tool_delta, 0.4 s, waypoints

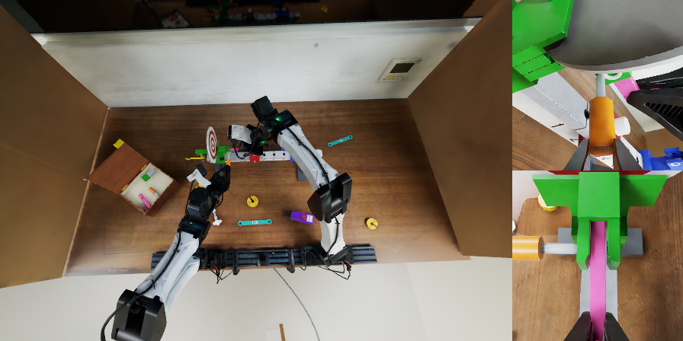R -63 696 345, -65 76 -1, -2 0 100, 7. L -115 706 268, 35 23 91, 45 -89 5, 13. Camera 909, -1 94 35, 100 1 0

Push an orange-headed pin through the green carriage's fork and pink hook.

R501499500500501501493 L501500502501500500487
